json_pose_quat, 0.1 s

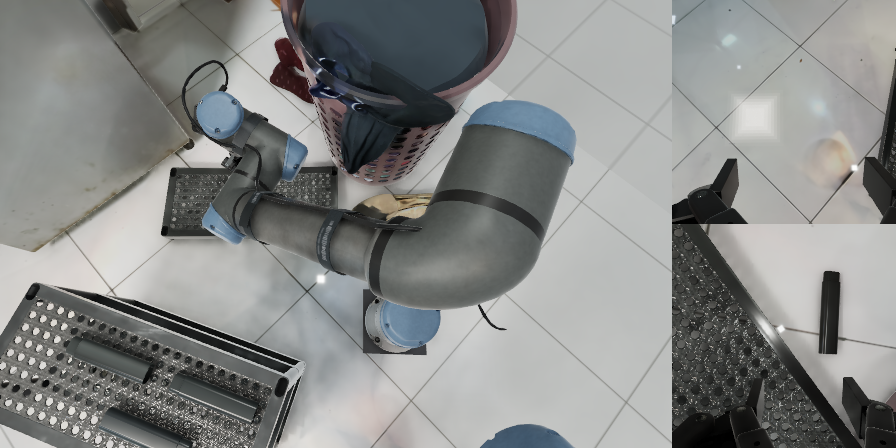R 384 -642 217, 10 -31 -94, -54 -82 21, 58. L 373 297 488, 48 1 -88, 0 -100 -1, 88. Camera 149 -203 999, 1 -30 -95, -100 -3 0
{"right": {"position": [0.384, -0.642, 0.217], "rotation": [0.139, 0.948, -0.270, 0.092], "gripper": 0.058}, "left": {"position": [0.373, 0.297, 0.488], "rotation": [0.006, -0.969, 0.000, -0.247], "gripper": 0.088}}

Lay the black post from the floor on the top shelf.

{"right": {"position": [0.380, -0.695, 0.163], "rotation": [0.139, 0.946, -0.285, 0.067]}}
